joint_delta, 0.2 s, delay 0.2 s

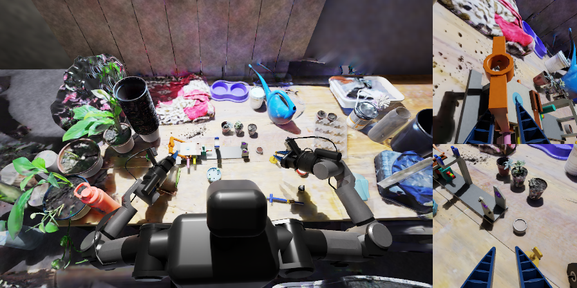R joints 5 -81 -15 -115 -102 49 -118, 423 -292 172, 57 51 -64, 66 -75 0, 23. L joints -3 57 -17 -118 22 20 9, 481 222 96, 87 -35 -34, 1 -69 73, 23. Camera -89 27 1154, 51 -2 -86, -3 -100 1

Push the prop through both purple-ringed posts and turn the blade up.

R500500500500500500500501 L556521534456499494491501
